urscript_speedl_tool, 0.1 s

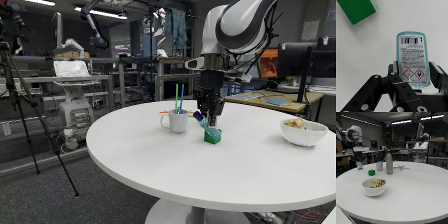R 130 187 562, -6 100 -5, 29 -3 -96, 48. Camera 305, 0 26 97, 100 -1 0

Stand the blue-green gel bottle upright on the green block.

speedl(in_tool([0.075, -0.088, -0.039, 0.00, -0.72, -0.06]), a=5)
rq_move(229)
